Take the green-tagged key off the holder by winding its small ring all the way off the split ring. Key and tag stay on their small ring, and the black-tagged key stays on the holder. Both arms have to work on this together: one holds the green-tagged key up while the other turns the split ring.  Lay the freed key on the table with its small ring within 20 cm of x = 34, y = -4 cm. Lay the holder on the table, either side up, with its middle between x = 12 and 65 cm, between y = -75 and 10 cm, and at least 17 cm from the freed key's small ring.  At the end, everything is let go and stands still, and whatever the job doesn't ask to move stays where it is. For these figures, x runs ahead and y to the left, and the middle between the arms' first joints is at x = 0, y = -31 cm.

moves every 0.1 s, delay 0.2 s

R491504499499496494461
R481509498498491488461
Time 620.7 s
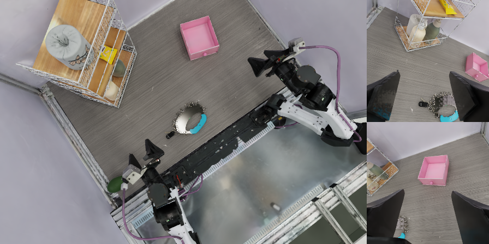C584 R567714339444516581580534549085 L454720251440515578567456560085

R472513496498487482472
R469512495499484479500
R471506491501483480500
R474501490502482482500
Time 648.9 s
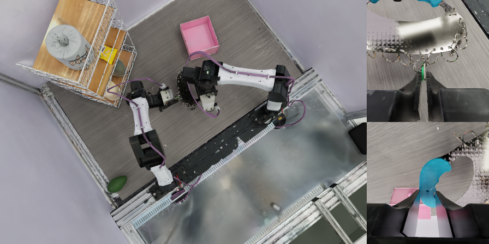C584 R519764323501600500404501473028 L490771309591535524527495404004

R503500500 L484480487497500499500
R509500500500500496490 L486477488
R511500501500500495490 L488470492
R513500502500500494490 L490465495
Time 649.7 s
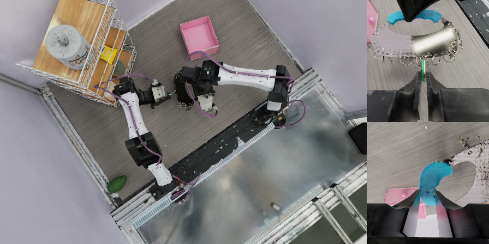C584 R515763322494600499404494473029 L484759309590537523525497403005

R509503502501500496490 L509465499
R503502502 L506468499503498499500
R500502502 L501469500506498500500
R498502502 L499469500507498500500
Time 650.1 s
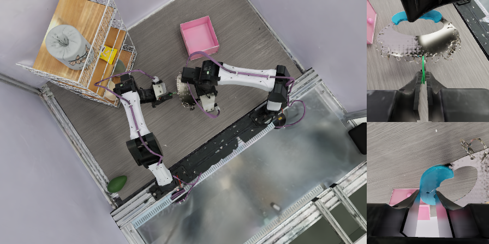C584 R519763322501600499404501473029 L486756309590537521526492404005

R496502501 L499470499507498500500
R496501501 L499471499507498500500
R495500501 L499472499506498500500
R495499501 L499479499504498499500
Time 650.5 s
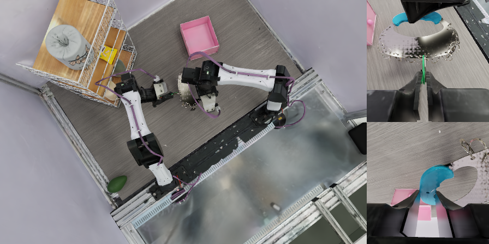C584 R520764322503600499404502473029 L486754309590537521526493404004

R493499500500500503490 L499490499
R493499500499500503490 L500503499498499497500
R494498500499500503490 L500507500497499497500
R495498500 L500507501498499497500
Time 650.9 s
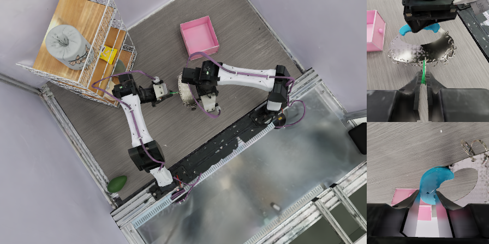C584 R520764322503600500404503473029 L486746309589537525527500404004

R495499499 L501507501498500498500
R496499499 L501508500498500498500
R497499499 L501508500
R497499499 L501508500
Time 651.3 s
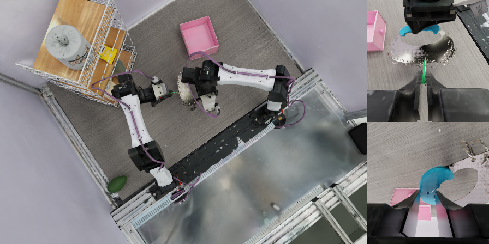C584 R519764323502600500404502472029 L486746309590536526528500404004

R497498499 L500508500
R497499499 L499508501
R497498499 L499508500
R497498500 L499507500
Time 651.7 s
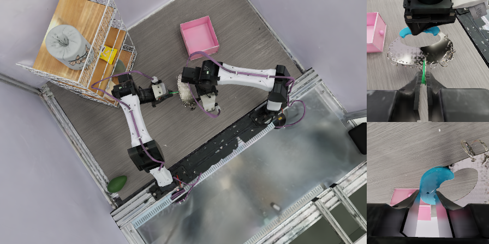C584 R519764323502600500404502473029 L486746309590534526528499404004

R497498500 L499506499
R497498500 L499504499
R497498500 L499503499
R497498500 L499503499
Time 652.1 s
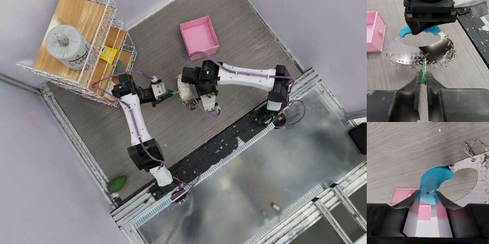C584 R519764323502600500404502473029 L486747309591533526528497404004

R497498500 L499503499
R497499500 L499503499
R497499500 L499503500
R497499500
R497499500
R498499500
R498499500
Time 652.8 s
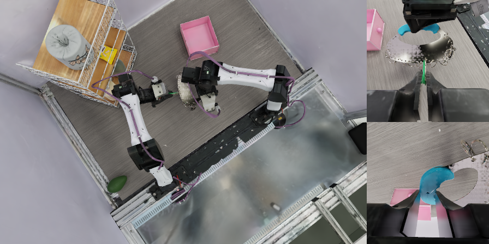C584 R519764323502600500404502473029 L486748309590535525528497404004

R498499500
R498499500
R498499500
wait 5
L500499500500500500490
hold
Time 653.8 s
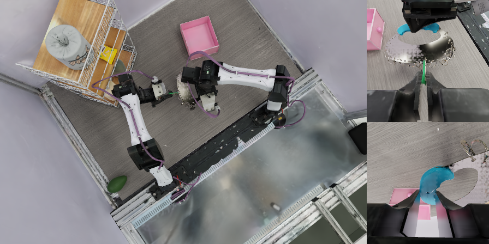C584 R519764323501600500404501473029 L486748309590535525528498404004

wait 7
R500515500 L500514500500500498497
R500530500 L501528500501500497497
R501538500 L501536500501500496497
R503547499 L502544501501500495497
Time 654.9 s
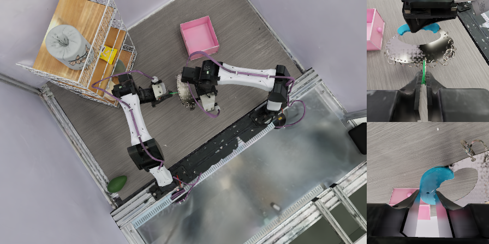C584 R518765323500600500404500473029 L486749309590535525527498404004

R502547500 L501544504503499494497
R501545500 L501538505505499494497
R501544500 L501533505505498494497
R500540500 L501527506506498494497
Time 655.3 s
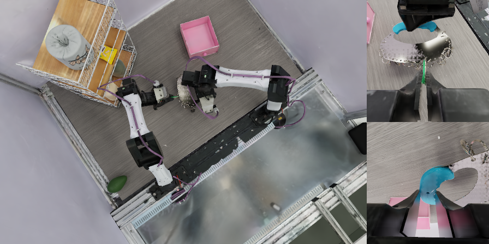C584 R519776323501600500404501473029 L487763308591534523526494404003

R501537500 L501522504505498494497
R503534500 L501518504505498494497
R504529500 L502515503504498494497
R504526499 L502511502504499495497
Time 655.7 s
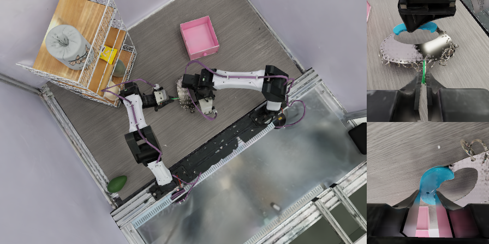C584 R518785323500600500404500473029 L486772308592531523526496404003

R505521499 L503507502503499495497
R505520499 L503505502502499495497
R505520499 L503504501502498495497
R505521499 L503504501502498496497
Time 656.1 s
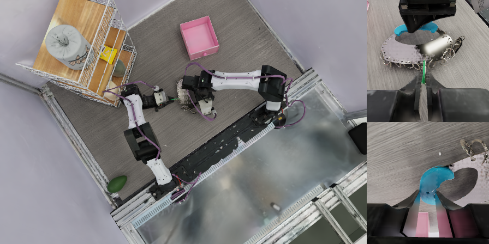C584 R518789323500600500404500473029 L486777309593529524526497403003

R505522499 L503504501502498496497
R506520499 L503502501501498496497
R507517499 L503500501501498495497
R508514499500500497490 L504500499500498495497
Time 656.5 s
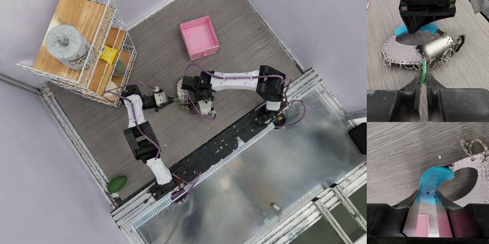C584 R518792323499600500404499473029 L486778309593529524526498403003

R511514498500500496490 L504500498499498495497
R512514498499500495490 L503500498499499496497
R512514498499500495490 L503500498499499496497
R512512499499500495490 L503500498499499497497
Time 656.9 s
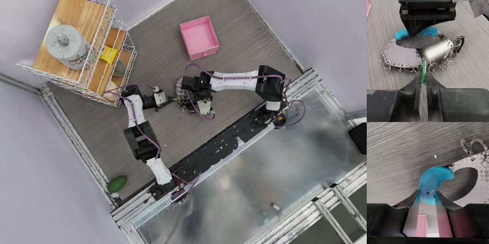C584 R516792323497600501404497473029 L486779309593528525526499403003

R509508498500500496490 L502499498499499497497
R506504499 L501498499
R506504499 L500497501
R506503500 L500498501
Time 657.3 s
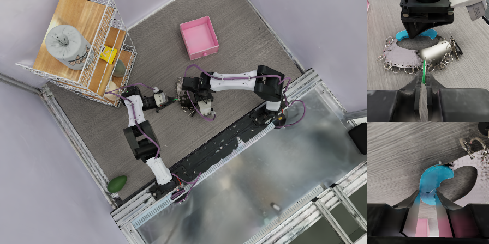C584 R518795323499600500404499473029 L487779309593526525527497404003

R506503500
R506503500
R506503500
R506503500
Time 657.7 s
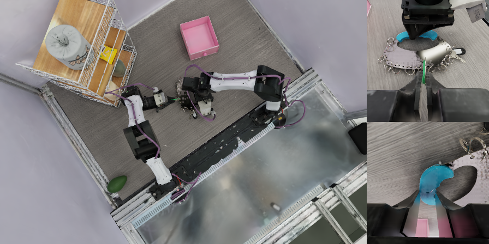C584 R518795323499600500404499473029 L487779309593525526527497404003

R506503499
R506503499
R506503499
R506503499499500498519
R505503499499500498519
R505503499499500498518
R498498500
R497498500
R497498500
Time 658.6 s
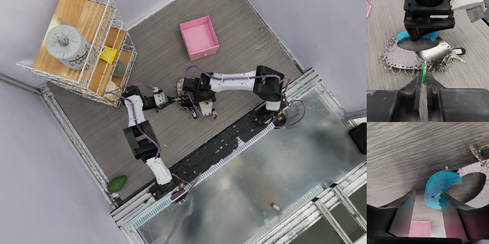C584 R520796323502600500404502473046 L487779309593525526527497404003

R497498500
R499479499
R502461499
R509451501
R511443504500500503500
R508438508501500508500
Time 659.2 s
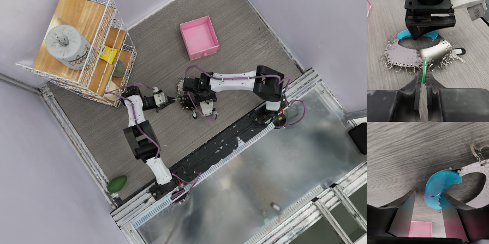C584 R522795322506600499404506472046 L487779309593525526527497404003

R507438510501500509500
R500451508502499509500
R494463505502499509500
R488473503502499509500
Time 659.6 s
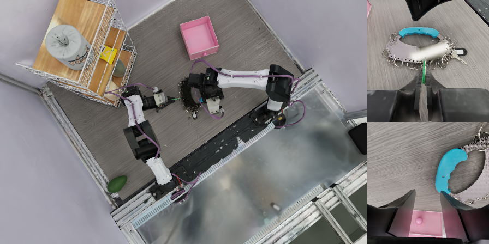C584 R530784323509600499404508474046 L487779309593525526527497404003

R486477503502499510500
R484477504502499510500
R483477504502499510500
R484478504502499510500
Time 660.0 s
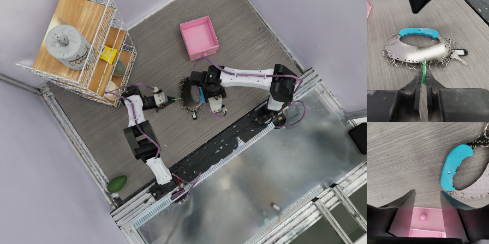C584 R531782324510599498404509474046 L487779309593525526527497404004

R488484502501499508500
R494492501500499504500
R497500500
R497503500
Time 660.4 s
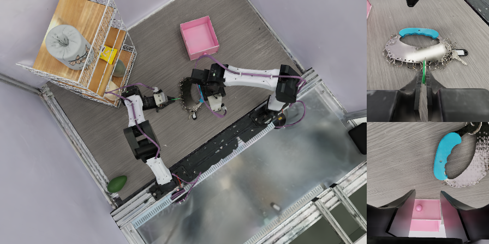C584 R528776325502600500404502473046 L487779309593525526527497404004

R498504499
R498503500
R499503500
R499503500
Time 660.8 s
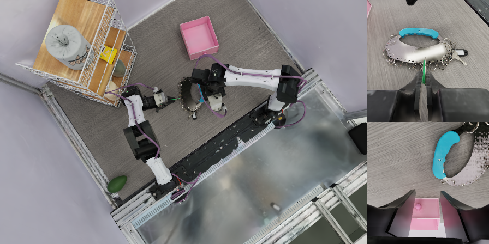C584 R528775324501600500404501472046 L487779309593525526527497404004

R499503500
R499503501
R499503501
R499502501
hold
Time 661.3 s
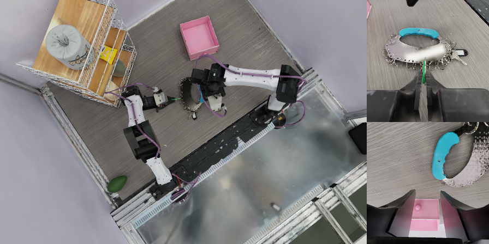C584 R527776324501600500404501472046 L487779309593525526527497404003

hold
hold
hold
R502497501501507504479 L502493500
R502494502502514509479 L504486501
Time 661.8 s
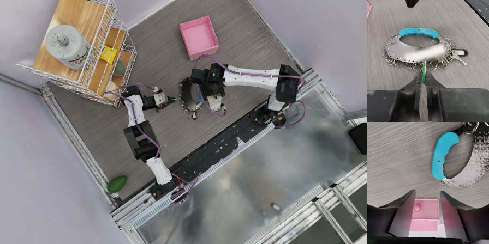C584 R527776324501600500404501473046 L487779309593525526527497404003

R504492502502520513484 L505480501
R508490502502524515500 L505474502
R508488501501525516500 L507469502
R506489502500526516500 L509468502
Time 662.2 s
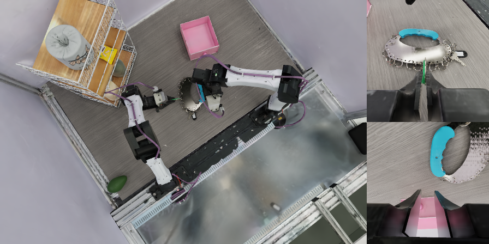C584 R526775325494600501402494482026 L487777309593525526528495404003

R506491501499526517500 L512468502
R506492500498527517500 L513469502
R505492499496527518500 L514469503
R502491499495526518500 L513468505
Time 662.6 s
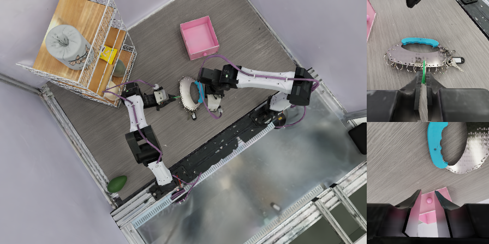C584 R528772325480598505402480504026 L489770310593526526528496404003

R501492499494526519500 L514467506
R500492498493525519500 L516467508504500500497
R500492497492525520500 L518467508504500500497
R498491496492525520500 L518467509504500500497
